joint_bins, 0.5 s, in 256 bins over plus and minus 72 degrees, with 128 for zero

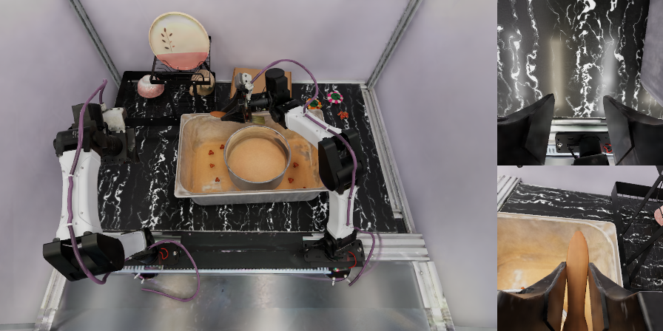R joints 25 115 90 10 -69 -18, 396 51 238, -8 99 -9, 99 8 7, 23. L joints 12 68 74 -67 7 8, 243 343 215, 49 -2 -87, 3 -100 3, 53. Camera -176 -18 937, 48 -1 -88, -2 -100 0

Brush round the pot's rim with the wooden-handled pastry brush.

103 97 93 124 139 130 0 128 128 128 128 128 128 159
